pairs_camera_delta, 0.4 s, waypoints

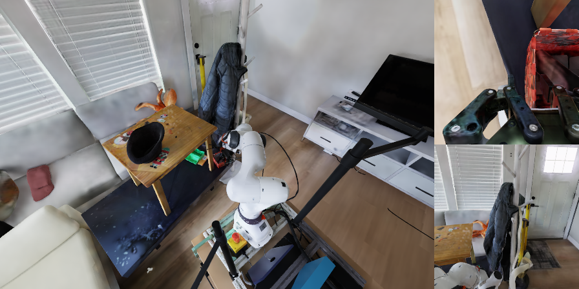R 72 169 1560, -32 76 57, -52 -64 56, 39. Camera 1330, 0 -68 -73

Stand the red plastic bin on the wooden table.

position x=-3 y=+4 z=+8 rotation rx=+0.5 ry=+1.1 rz=-0.2 grip=-23
